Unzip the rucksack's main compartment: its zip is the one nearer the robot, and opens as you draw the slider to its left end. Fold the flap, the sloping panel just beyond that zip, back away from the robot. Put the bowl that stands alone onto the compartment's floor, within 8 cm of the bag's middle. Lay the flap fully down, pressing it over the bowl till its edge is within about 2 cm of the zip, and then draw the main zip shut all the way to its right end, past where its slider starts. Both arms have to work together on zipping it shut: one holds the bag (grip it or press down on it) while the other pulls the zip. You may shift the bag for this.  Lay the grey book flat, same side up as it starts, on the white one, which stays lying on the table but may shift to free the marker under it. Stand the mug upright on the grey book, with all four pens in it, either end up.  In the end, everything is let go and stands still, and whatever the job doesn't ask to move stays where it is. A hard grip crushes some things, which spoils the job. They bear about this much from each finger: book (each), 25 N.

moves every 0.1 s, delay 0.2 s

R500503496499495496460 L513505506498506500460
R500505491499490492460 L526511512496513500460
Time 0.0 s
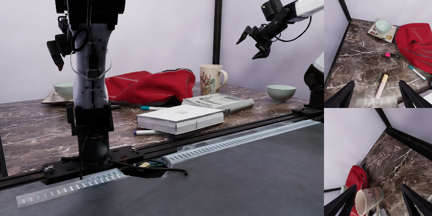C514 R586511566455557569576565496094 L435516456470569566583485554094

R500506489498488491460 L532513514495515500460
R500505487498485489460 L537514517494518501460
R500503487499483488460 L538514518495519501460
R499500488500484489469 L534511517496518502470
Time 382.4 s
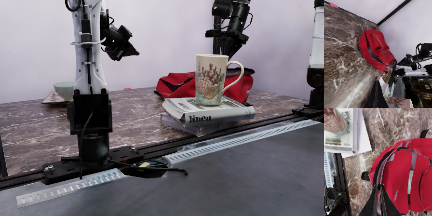C514 R555518512469594484455501589008 L476510502562540567561422491000

R486502502504499504493 L493491505504496505500
R486503502504499504493 L493492505503496505500
R486502502504499504493 L494494505502497504500
R486503502504499504493 L495498504501497503500
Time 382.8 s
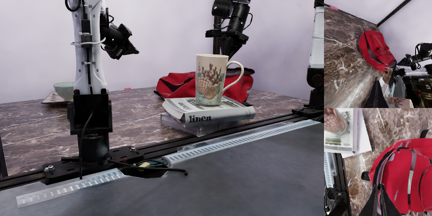C514 R555518512469594484455501589008 L475508503560540569563423489000

R486503502504499504493 L497502502
R487502503504499504493 L498505500
R486502502504499504493 L500504499
R486502502504499504493 L501503499
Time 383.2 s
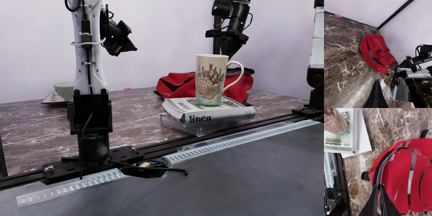C514 R555518512469594484455501589008 L474507504558540571565425489000

R486503503504499504493 L501503499
R487502503504499504493 L501503499
R486502502504499504493 L501503499
R487502502504499504493 L502503499
R486502503504499504493 L501503499
R486502503504499504493 L501503499
R484503503506506503493 L501503499
R482504503507513502493 L501503499
R477505501508514501493 L501502499
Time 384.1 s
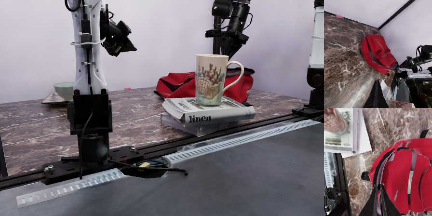C514 R555518512469594484456501590008 L474507504557541571566425490000

R474506498509511500493
R472507498509508499492
R471508499509506499492
R472509500509505498492
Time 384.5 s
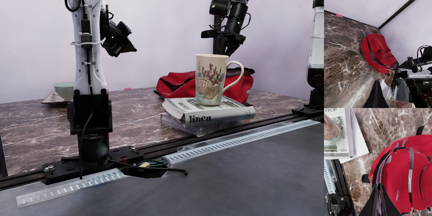C514 R550518511470595490466499594008 L474507503557541571566425490000

R473510501509505498492
R474510502510504497492
R476510502510503497492
R483509503509502497492
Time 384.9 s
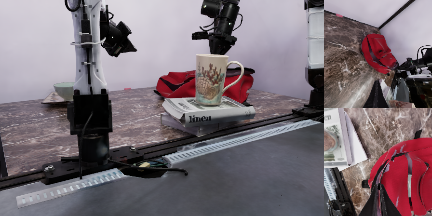C514 R542519509471595493470498595008 L474507503557541571566425490000

R487508504509502498492
R490508504509501498492
R491507503509500497492
R493507503509500497492
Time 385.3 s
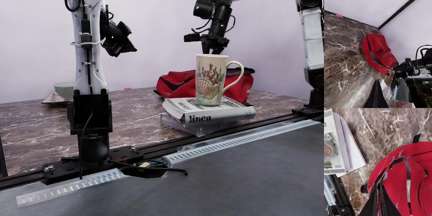C514 R537521509471596494472497596008 L474507503558541571565425490000

R494507503509500497492
R495506503509500497492
R494506503509500497492
R495506503508500497492
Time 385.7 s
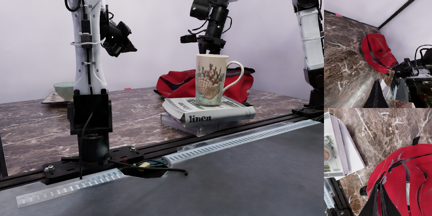C514 R534521508471596495472496596009 L474507503558541571565425490000

R498505504508500497492
R501504503508500497492
R502504503508500497492
R502504503508500497492
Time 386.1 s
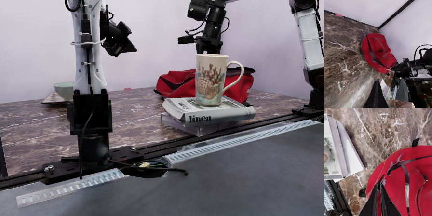C514 R532522509471596496472496596009 L474507503558541571565425490000

R502504503508500497492
R503503504507500497492
R503503505506501497492
R504503505506501497492
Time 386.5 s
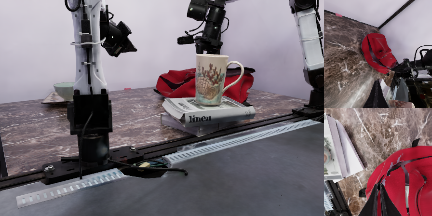C514 R532522508472596497471494596009 L474507503558541571565425490000

R504503506505501497492
R504503505505501497492
R504503506505501497492
R504503505505501497492
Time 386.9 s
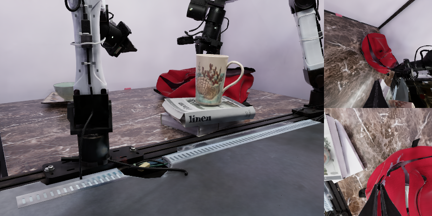C514 R532522508472596498472493596009 L474507503558541571565425490000

R504503506505501497492
R496504508506502500492
R488505510506504502492
R484507512507504502492
R481508513508505501492
R481510514509504500492
R481511515509504500492
R482511517509504500492
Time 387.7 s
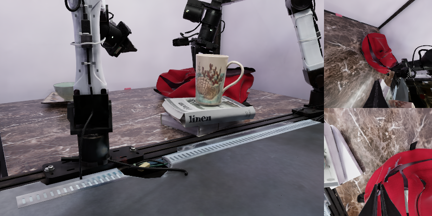C514 R526525509469595500475492596009 L474507503558541571565425490000

R483512517508504499492
R485512517507503498492
R487512515506502498492
R493509512505502498492
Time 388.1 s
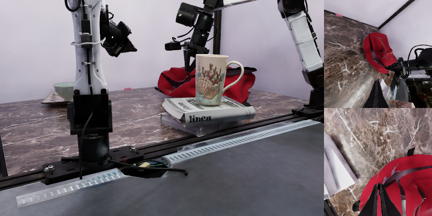C514 R519529512468595505478488597009 L474507503558541571565425490000

R496507510504501498492
R498507508503501497492
R499507507502500497492
R501506506502500497492
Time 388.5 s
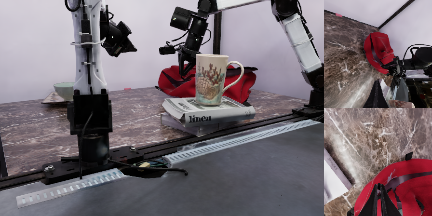C514 R515531514468594508479485597009 L474507503558541571565425490000

R503505505501500497492
R503506505500500497492
R502507506500500497492
R502507505500500497492
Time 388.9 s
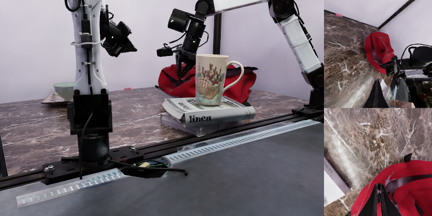C514 R513533516468594510479483596009 L474507503558541571565425490000

R504506504500499496492
R506504502500499496492
R507503500499499496492
R508502499499499496492
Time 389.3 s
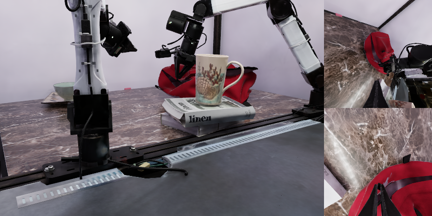C514 R512534517468594511480482596009 L474507503558541571565425490000

R508502499499499496492
R509502499499499496492
R509501498499499497492
R508501498499499497492
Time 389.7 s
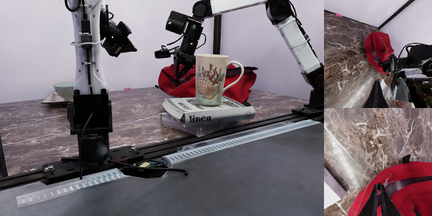C514 R512534518468594511481482596009 L474507503558541571565425490000

R508501498499499497492
R506501498
R506500498
R505500498
R503500497
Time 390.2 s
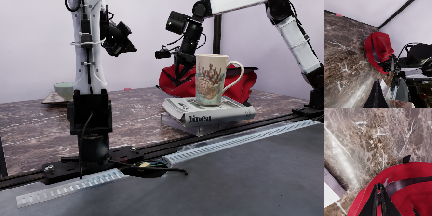C514 R512534518469595511480482596009 L474507503558541571565425490000

R499498498
R492496499500500505492
R488494500500500506492
R488494500500501506492
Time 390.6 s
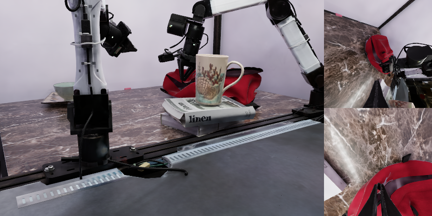C514 R517536517476597510477485596009 L474507503558541571565425490000

R489494500500501506492
R489494500500501506492
R474490502499499514492
R460485504497497521492
R459483504497497522492
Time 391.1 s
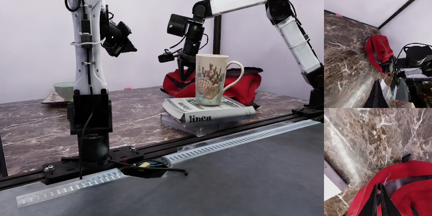C514 R516536517476596510478485596009 L474507503558541571565425490000

R464484506495496527492
R471487510495495531492
R480490512494495529492
R486491514496495523492
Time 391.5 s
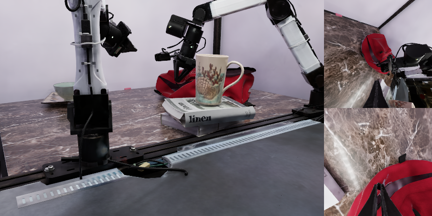C514 R510538518460592504479487597009 L474507503558541571565425490000

R488496514497494516492
R490500514498494512492
R493503514499494509492
R495505515501494506491
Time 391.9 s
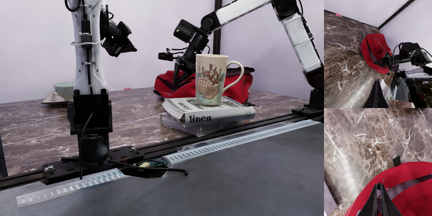C514 R509541522447585497482492598009 L474507503558541571565425490000

R495505513502495505492
R496507512503495503491
R495509510503495503491
R496510509503495502491
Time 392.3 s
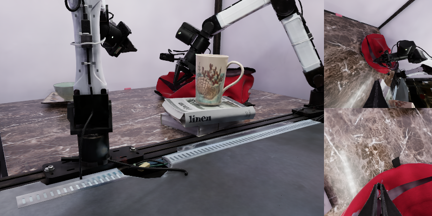C514 R510542525445583496484494599009 L474507503558541571565425490000

R497510508503495501491
R497510508503495501491
R498511509503495501491
R498512509503494500491
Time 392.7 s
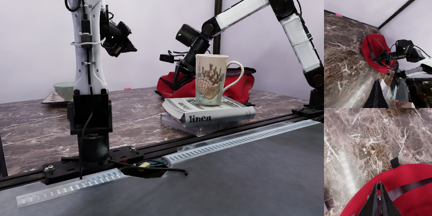C514 R509543527444583496485495599009 L474507503558541571565425490000

R498512508503494500491
R498511506503494500491
R498510505504494500491
R498509505505494500491
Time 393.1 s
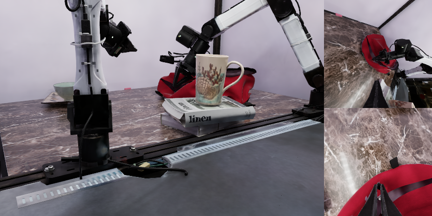C514 R509544528444583494485496599009 L474507503558541571565425490000

R498509505505494500491
R498509505505494500491
R498509505505494500491
R498509505504495500491
R498509505504496499491
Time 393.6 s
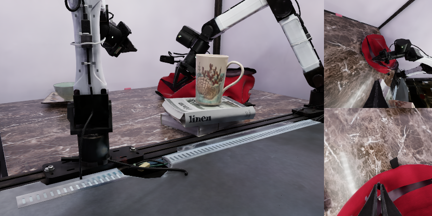C514 R509544528444582494483496599010 L474507503558541571565425490000

R498509505504497499491
R498509505504497499491
R498509505504497499491
R498509505504497499491
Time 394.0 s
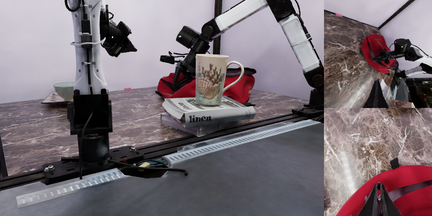C514 R509544528444582493482496598010 L474507503558541571565425490000

R498509505504498499491
R498506503502499500491
R499504500500501500491
R499502500
R500500500
R500500500500500501525
R500500500500500501525
R501500499499500500522
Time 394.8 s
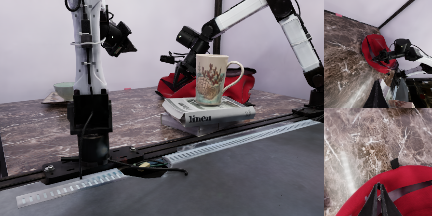C514 R509544529443582494482495598012 L474507503558541571565425490000

R503501491494500499500
R504501488492500499500
R504501488492500499500
R504501488492500499500
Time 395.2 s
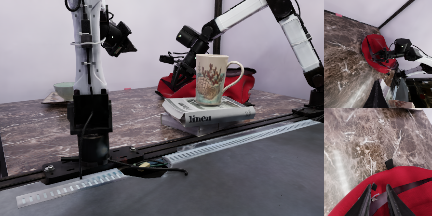C514 R508544531442582499482488598033 L474507503558541571565425490000

R515494486491500494500
R527488485491500490500
R539481489492503485491
R546472495495506482491
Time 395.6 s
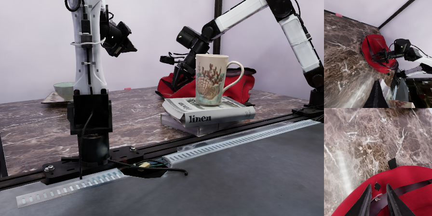C514 R512546528447584494481495598032 L474507503558541571565425490000

R554455507499512480489
R560442519503516479495
R547450519504514485500
R536443527506518489500
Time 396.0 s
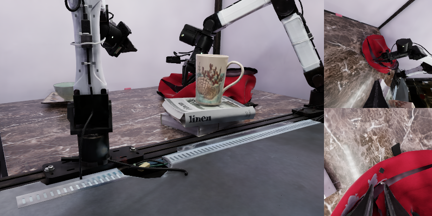C514 R522540529460592493488502599021 L474507503558541571565425490000

R526441532507521491500
R516441542507525497491
R511449550506528502491
R520476549502529501487
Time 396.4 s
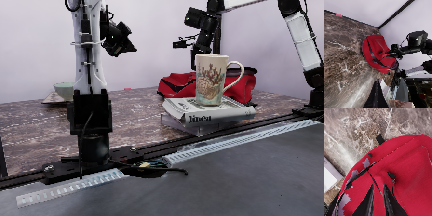C514 R527521539463593506505496600018 L474507503558541571565425490000

R525492546500530501490
R520497531500522500492
R522497528500522500500
R524496529501522500500
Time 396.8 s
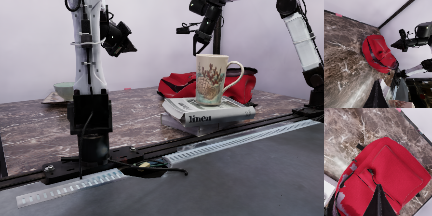C514 R533516553464592516532496595000 L474507503558541571565425490000

R522496525501519500500
R527494530501521500500
R529492532501523500500
R524492526502520500500
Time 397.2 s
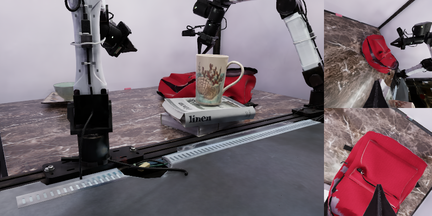C514 R538518560469593519549498587000 L474507503558541571565425490000

R528492528501520499500
R530493529501521498500
R525493524501517498500
R526493527501517498500
